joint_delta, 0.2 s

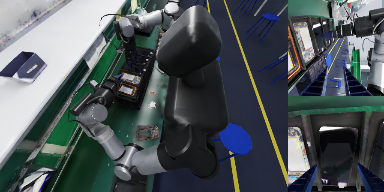R joints -85 -87 72 -96 -105 87 -53, 360 -341 265, 0 2 -100, -11 -99 -2, 77. L joints -47 25 -9 -106 93 76 45, 353 -90 398, 0 -97 -26, -14 -26 96, 32. Camera 127 285 884, 12 -50 -86, -97 -23 0

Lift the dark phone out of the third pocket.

R509507501522496487498501 L500500500500500500500501
